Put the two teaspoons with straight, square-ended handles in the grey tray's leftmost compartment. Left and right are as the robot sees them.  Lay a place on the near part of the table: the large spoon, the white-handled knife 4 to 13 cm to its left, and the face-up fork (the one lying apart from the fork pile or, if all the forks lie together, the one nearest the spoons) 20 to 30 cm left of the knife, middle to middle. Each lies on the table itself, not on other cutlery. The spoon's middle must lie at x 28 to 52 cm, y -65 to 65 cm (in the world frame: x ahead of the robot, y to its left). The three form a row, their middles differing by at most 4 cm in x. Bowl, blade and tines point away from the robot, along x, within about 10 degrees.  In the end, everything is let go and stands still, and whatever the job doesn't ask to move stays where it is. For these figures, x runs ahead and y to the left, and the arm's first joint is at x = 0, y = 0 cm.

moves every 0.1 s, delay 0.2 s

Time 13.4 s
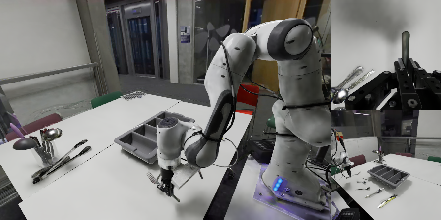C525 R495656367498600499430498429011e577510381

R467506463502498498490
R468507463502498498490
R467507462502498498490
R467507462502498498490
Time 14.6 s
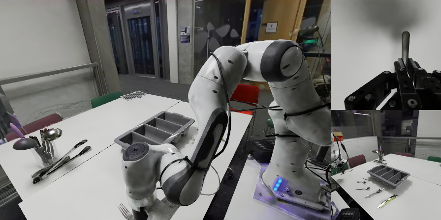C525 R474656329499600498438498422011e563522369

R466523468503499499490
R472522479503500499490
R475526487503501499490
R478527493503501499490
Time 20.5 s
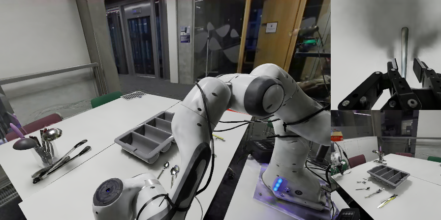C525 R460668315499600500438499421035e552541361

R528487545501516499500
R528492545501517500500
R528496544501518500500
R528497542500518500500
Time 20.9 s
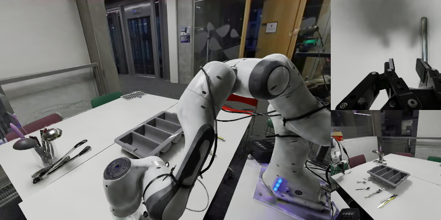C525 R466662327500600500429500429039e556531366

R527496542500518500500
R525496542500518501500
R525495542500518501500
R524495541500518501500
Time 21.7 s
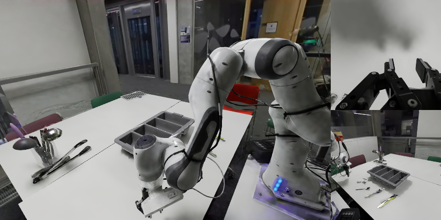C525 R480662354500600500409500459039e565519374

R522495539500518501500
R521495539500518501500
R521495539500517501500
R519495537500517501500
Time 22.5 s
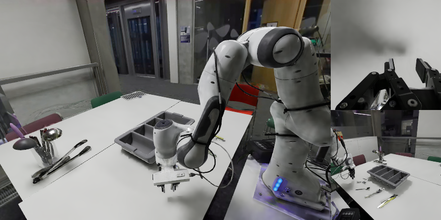C525 R494662379501600500400501491039e573513380

R505495515500508501500
R504495513500507501500
R502495510500506501500
R501496508500505501500
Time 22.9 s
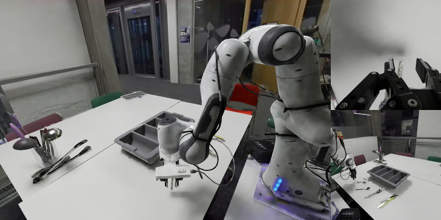C525 R498662385501600500400501501039e575511382

R500496507500504501500
R499496506500504501500
R499496506500504501500
R499496506500504501500
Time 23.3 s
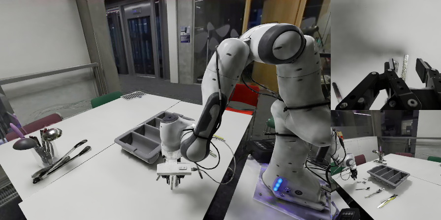C525 R500662388501600500400501505039e576511383

R497496503
R496496501
R495495499
R494495498
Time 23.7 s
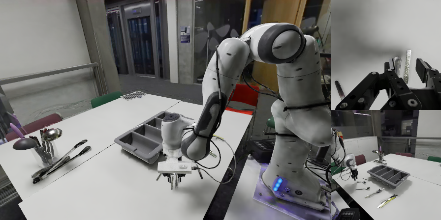C525 R501662390501600500400501508039e576510383

R494496498
R495496498
R496498498
R497499498
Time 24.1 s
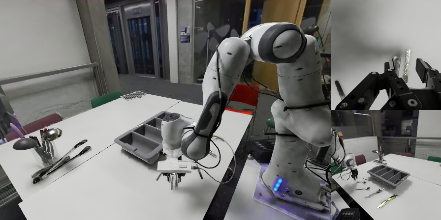C525 R501662390500600500400500509039e576510383

R498500498
R498501498
R498501499
R498501499
hold
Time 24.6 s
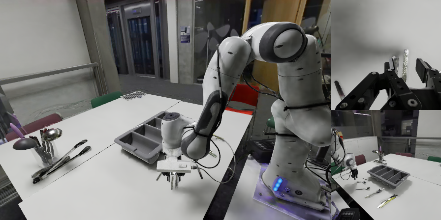C525 R500661390499600500400499509039e577510383

hold
hold
R500502501
R500502501
R500502501
R500502501
R500502501
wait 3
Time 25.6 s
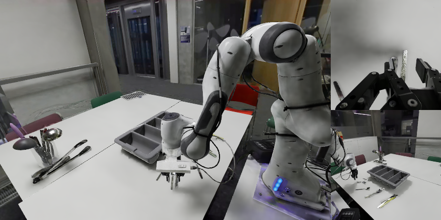C525 R500661390499600500400499509039e577510383

hold
hold
hold
R496508499500501500478
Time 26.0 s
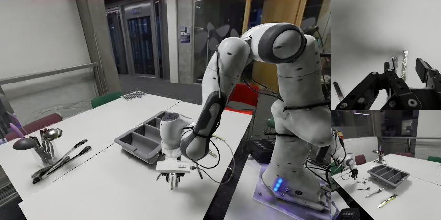C525 R500661390500600500400500509039e576510383

R492515498500502500478
R491516497500502500482
R491520497500502500492
R492520497
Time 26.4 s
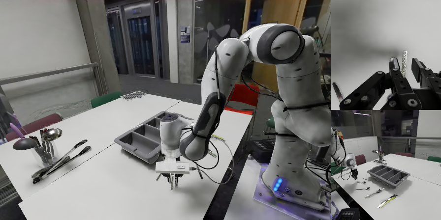C525 R499663390500600500401500510022e575511383

R493519497
R494514497
R494511497500501503500
R494510497500501503500
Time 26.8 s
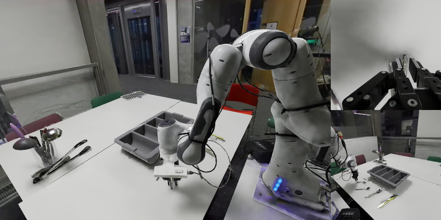C525 R498668390503600500401503511018e570514383

R494510497500501503500
R495508497500501503500
R495509497500501503500
R495510497500500503500
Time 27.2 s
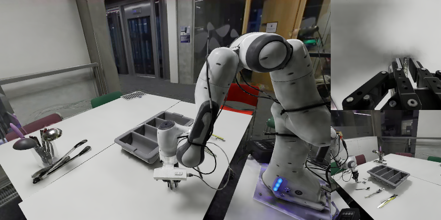C525 R498671390503600500401503512018e568516383

R495508497500500503500
R495506497500500504500
R495503497500500504500
R495502497500500503500
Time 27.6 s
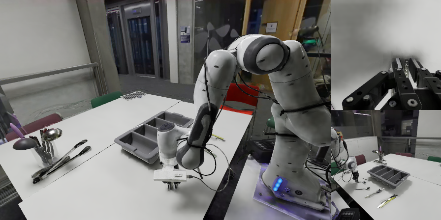C525 R498673390503600500401503512018e567517383

R496502497500500503500
R496502497500500503500
R497502497
R499501498
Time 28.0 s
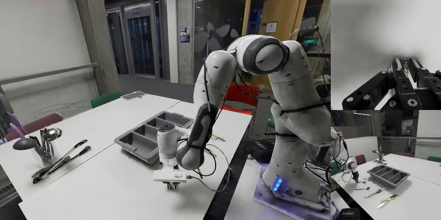C525 R497673390502600500401502512018e567518383

hold
hold
R502500500
R502500500
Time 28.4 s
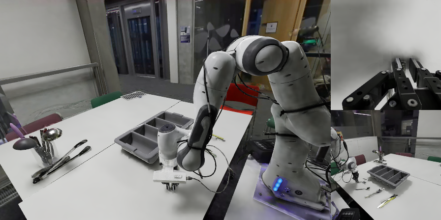C525 R496673389500600500401500511018e566518383

R502500500
R503500500500500500482
R503500500500500500482
R502500500500500500485
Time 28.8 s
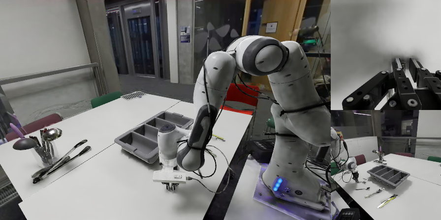C525 R496673389500600500401500512016e566518383

R502500501500500500492
R502500501500500500492
R502500501500500500492
R502500501
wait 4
R502500501
R502500501
hold
R502500501
R502500501
R502500501
R502500501
R502490501
R502480501
R502465501
R502452501
R504442501499495498492
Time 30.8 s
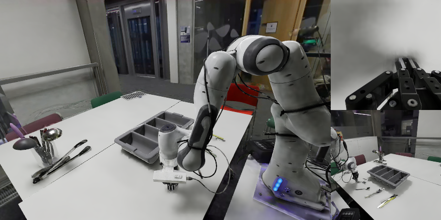C525 R496673389499600500401499513008e567517383

R506438501497490498492
R507438504496485498492
R507439507495483498492
R504442512494482498492
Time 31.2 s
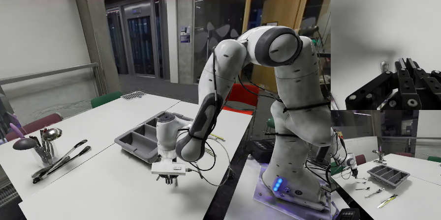C525 R495660388498600499400498508008e575511382

R501445515494482498492
R495449521494482497492
R490453526494482497492
R484461531494482497492
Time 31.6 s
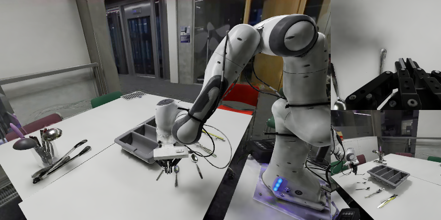C525 R495646391499600494400499492008e584506384

R480468535494481497492
R477476539494481497492
R474483541494481496492
R472491542494482495492
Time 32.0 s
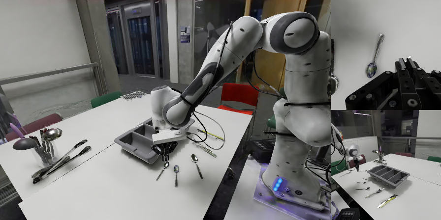C525 R491635400501599490403499475008e587505387

R470496544494482495492
R469498545494482495492
R469498545494482495492
R469497546494482495492
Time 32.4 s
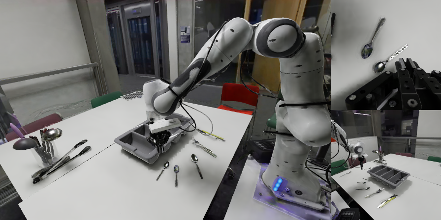C525 R485632411505599486409499458008e581508391

R469496547494481495492
R469495548495481494492
R470495548495482494492
R477496539497487495492
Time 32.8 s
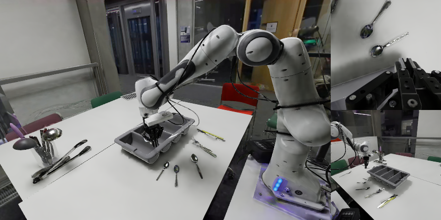C525 R478632422511598482418499443008e573515397

R480497538498488495492
R484497535499488495492
R486495534500489495492
R488495533500490496492
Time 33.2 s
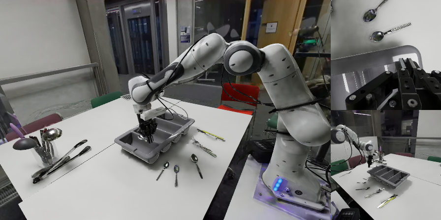C525 R471632431515597479426497433008e565523402

R490495530500492496492
R492495528500493496492
R494495526501494496492
R495495525501494496492
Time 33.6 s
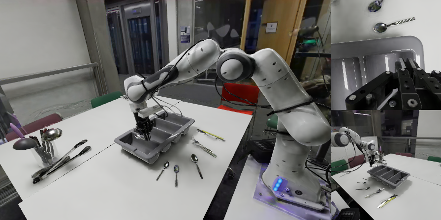C525 R468632436519596479432497427008e561529405

R496495525501494496492
R497495525501495496492
R498495524501496497492
R500495521501497497492
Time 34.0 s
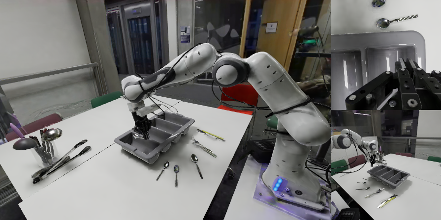C525 R466632438521596479435498424008e558533407

R501495519501497497492
R503494517501498497492
R503494516501498497492
R504494515501498497492
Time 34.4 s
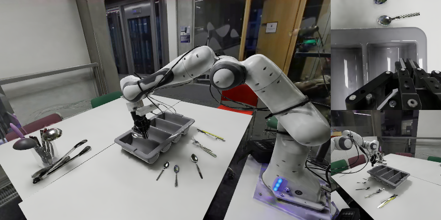C525 R464632440522595479436498423008e556536408

R505494515502498498492
R503495513
R501496509
R500497504
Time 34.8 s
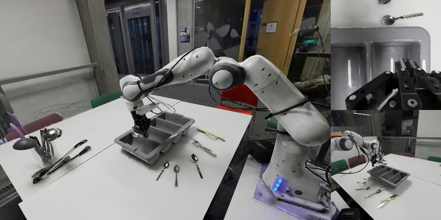C525 R465631442524595481437500422008e556538409

hold
R499500498
R500501498
hold
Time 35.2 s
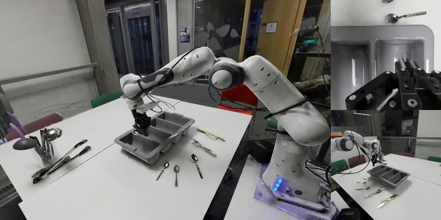C525 R466630444524595481438500422008e556538410

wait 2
R499512502
R498523504
R498536504
R496545505
R495549505
